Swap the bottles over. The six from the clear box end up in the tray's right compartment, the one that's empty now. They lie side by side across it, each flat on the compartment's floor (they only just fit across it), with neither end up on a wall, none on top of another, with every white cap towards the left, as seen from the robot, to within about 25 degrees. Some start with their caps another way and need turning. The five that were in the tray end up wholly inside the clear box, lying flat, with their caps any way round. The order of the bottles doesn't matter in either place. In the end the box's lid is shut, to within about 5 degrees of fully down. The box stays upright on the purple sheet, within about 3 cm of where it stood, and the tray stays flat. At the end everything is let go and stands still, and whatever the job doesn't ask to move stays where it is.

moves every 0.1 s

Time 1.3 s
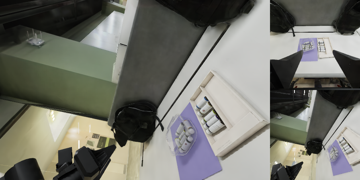C508 R413505310516567572598500478086

R501513506499498500494
R501527511498495500494
R502541516497493500489
R502545519497492499489
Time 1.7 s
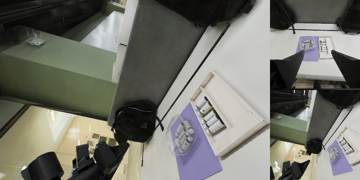C508 R414517315511570571599500485069

R503550522497491499489
R503552523497491499489
R503554522497490500489
R503555523498490500489
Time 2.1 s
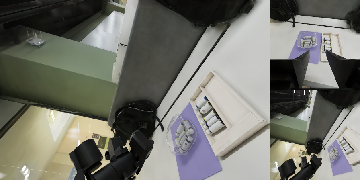C508 R416539323502572569600500497048

R503554523498490500489
R503554523498490500489
R502551521498490500489
R503548521499491500489
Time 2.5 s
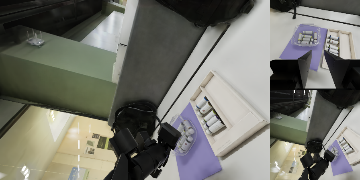C508 R417560332492574566599501511024

R502539517499492500489
R502532514500494500492
R502517509500497499489
R501508505500498500493
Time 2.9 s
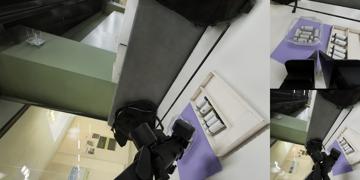C508 R417571336487575565598501518007

R500501502500499500496
R500501500500500500494
hold
hold
R499506509495494497500
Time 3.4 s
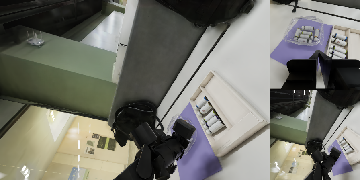C508 R418572337486575564598501519000

R499512517490489495500
R499513517493491496500
R499514512498497499500
R499510510
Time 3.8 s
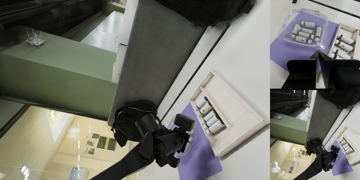C508 R417577342483581557596500529000

R500507509
R499504507
R499502506
R500499505
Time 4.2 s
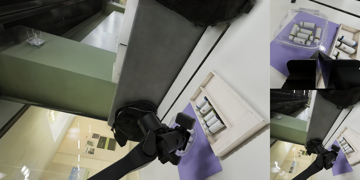C508 R417579345483580557596500529000

R500498504
R500497504
R500496504
R499495504
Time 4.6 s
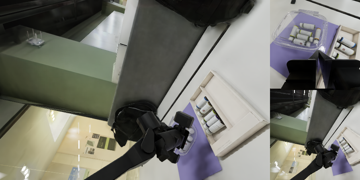C508 R417578346483581557596500528000

R499496503
R500494503
R500494503
R500490503
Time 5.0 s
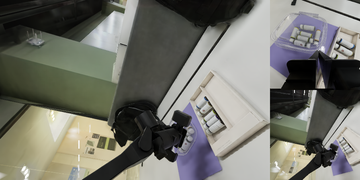C508 R417576347483581557596500528000

R500488502
R499483503
R499480504
R498474508
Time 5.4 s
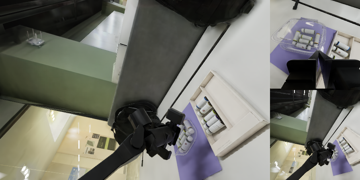C508 R416569349483581557596500529000

R497470511
R495463518505501501500
R494458524510502503500
R492456534514503504500
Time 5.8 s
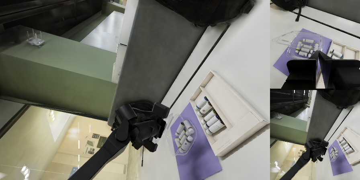C508 R415555357483575564596499526000

R491456540516503505500
R489461548517503505500
R490469552517503505500
R491480554517503505500
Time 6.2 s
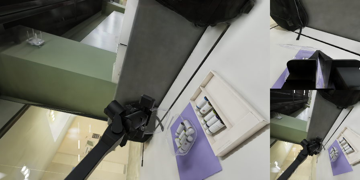C508 R412542376482557580598500522000

R492487553516503504500
R494496544509501502500
R496500536
R498503526
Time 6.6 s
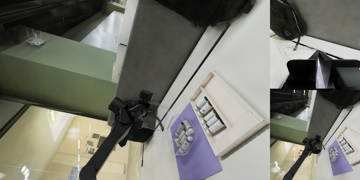C508 R410541391482548586598500520000

R497504520
R498504511
R499501506
R500500503
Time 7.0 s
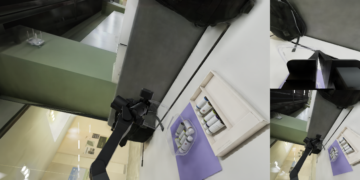C508 R409543397482548586598499520000

hold
hold
hold
R500512491493503496508
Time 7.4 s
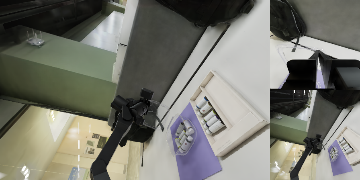C508 R409544396483549585598499520000

R499524483487505492508
R499535474480507488512
R500540469477508485508
R501541465476509484512
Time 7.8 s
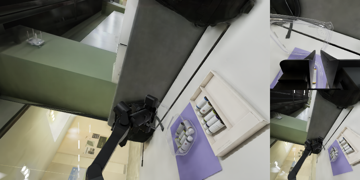C508 R408557387500572569598487513014

R502542464476510483507
R501542464476510483512
R501540465477510483507
R501534470481508485505
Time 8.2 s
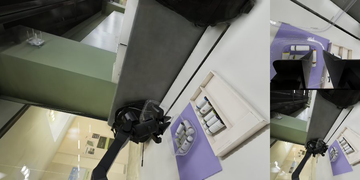C508 R408573373526588541594468508027

R501527475485507488500
R501515486491504493500
R500507494496502496500
hold
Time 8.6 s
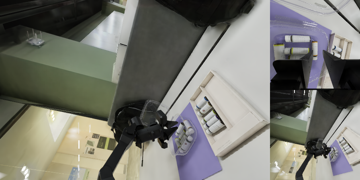C508 R408579368536589529592461508027

hold
hold
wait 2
R502502499
R504504498
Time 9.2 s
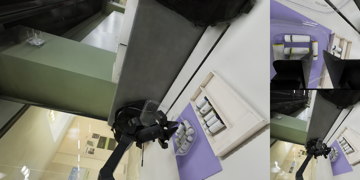C508 R408580368536589529591460508027

R505510500
R504514501
R503519501
R504523501
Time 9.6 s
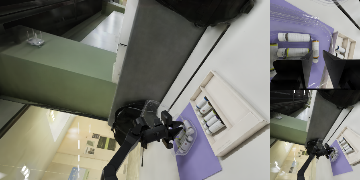C508 R409586368536589529591460508027

R503520501
R504516501
R503510501
R502510500
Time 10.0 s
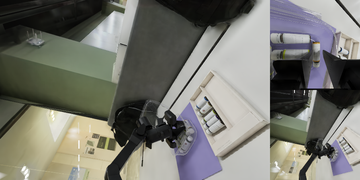C508 R410589369536588531591460507027

R502509498
R501509497
R501509496497500501494
R501508496497501501494
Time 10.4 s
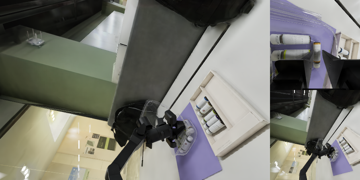C508 R410589370536588531591460507020

R501508497498500500489
R501508497498500500491
R500507497499500500494
R501506497499500500492
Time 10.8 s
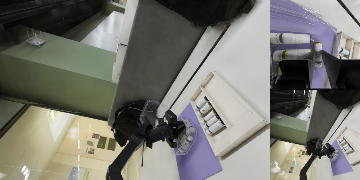C508 R410590369536588530591460507015

R501506497498500500495
R501506497498500500495
R500505498499500500504
R501506497
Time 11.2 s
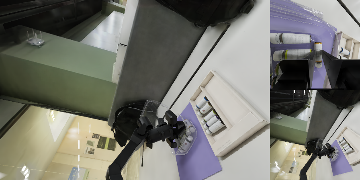C508 R410590369536588531591460507014

R501506497
R501506497498500500515
R501506497498500500515
R500500496498501501511
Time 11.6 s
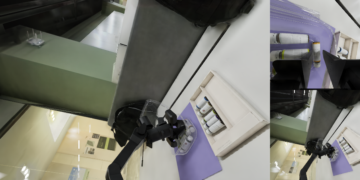C508 R412589369537588530591459507027

R496498493496501502500
R495488495
R495481497
R496477499
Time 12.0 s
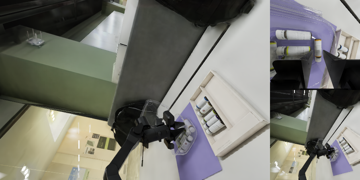C508 R409585367535590526592462508027

R496476500
R498485500
R499492500
R500498500
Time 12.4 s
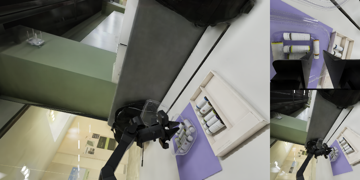C508 R408580367535590526592462508027

hold
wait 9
R502501505502497498500
R505503509504495497500
R506512507503496498500
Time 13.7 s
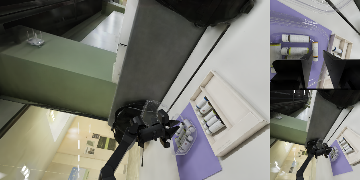C508 R409581369536588530591459510027

R507520503
R505524502
R504524501
R501517500
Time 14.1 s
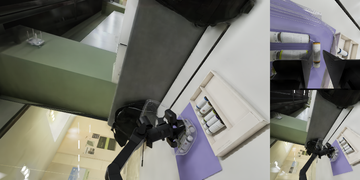C508 R411589370536588532591459510027

R499512500
R500508500
R500505499
R500504498499500500494
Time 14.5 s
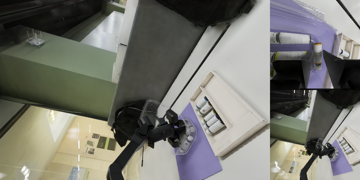C508 R411591370536587532590459510027

R500504498499500500494
R499504499499499500489
R499502499500499500489
R500502499500500500494
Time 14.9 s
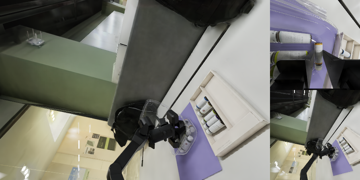C508 R411591370536587532590459511020

R499501500500500500490
R501501500500500500494
R500501500500500500494
R500500500500500500494
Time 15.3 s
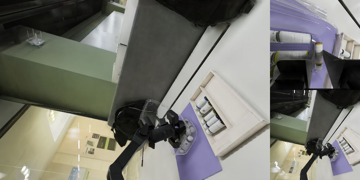C508 R411591370536587532590458511019

R501495500500500500504
R501491500
R498484499
R497476500
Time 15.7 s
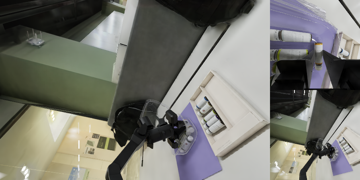C508 R411590369536588531590459512019

R496468500
R495464500
R502463497506511505500
R509465495510522510500
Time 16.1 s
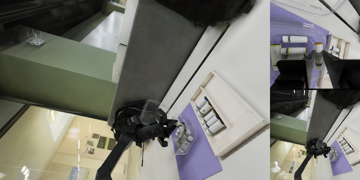C508 R411576368536588531592462501019

R528475495514533515500
R542484495517538517500
R554496495519543520500
R559501496520546521500
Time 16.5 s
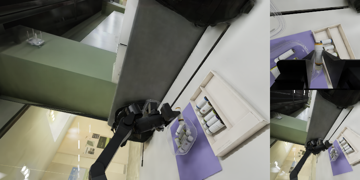C508 R430571365534589532582489445019

R561508497521548522500
R563513497521548521500
R562517497521547521500
R561517497521545520500
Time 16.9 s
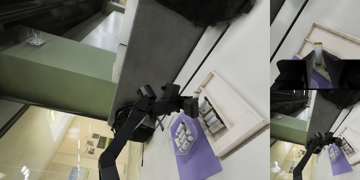C508 R456578361533588534528526407019

R551515498518537517500
R541512499515530514500
R522505501509517508500
R511500501504508503500
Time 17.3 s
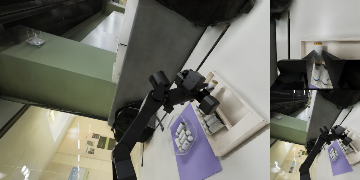C508 R469583359532587536488542410019

R503498501
R501497502
R500497501
R501496501
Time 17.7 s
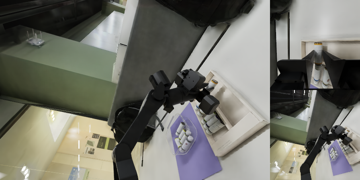C508 R470584359532588536487542410019

R500498501
R500497502
R500497501
R501498500
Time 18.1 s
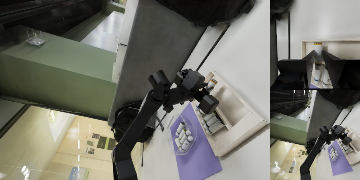C508 R470583359532587537487542410019

hold
hold
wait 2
R499500502501500500500
R500502503
